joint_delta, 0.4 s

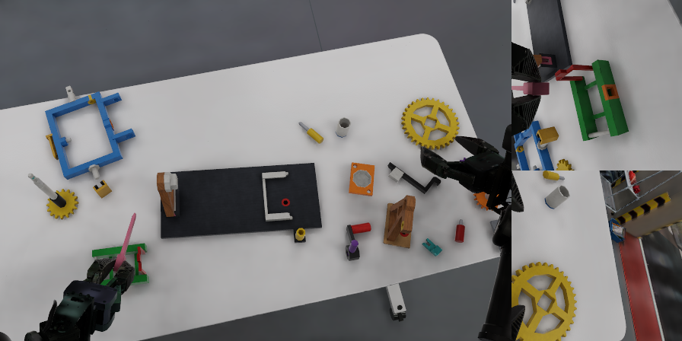R joints -14 -27 -26 -75 -7 39 52, 546 -487 77, 80 32 -51, 19 -94 -28, 96. L joints -112 69 -151 -137 -87 -2 -43, 391 190 118, 63 -22 -75, 37 93 4, 14. Camera 149 -28 1099, 36 -7 -93, -18 -98 0

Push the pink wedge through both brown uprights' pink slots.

L721328571524483720299486
